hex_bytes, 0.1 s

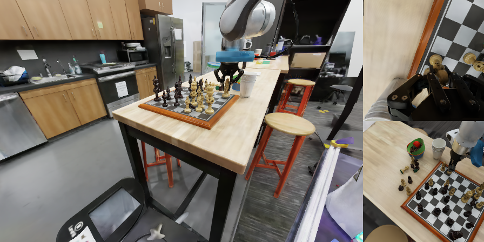R 215 199 671, 2 99 10, -96 0 26, 25. Camera 271, -1 49 87, 100 3 0

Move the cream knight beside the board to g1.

8008008008008008008C3
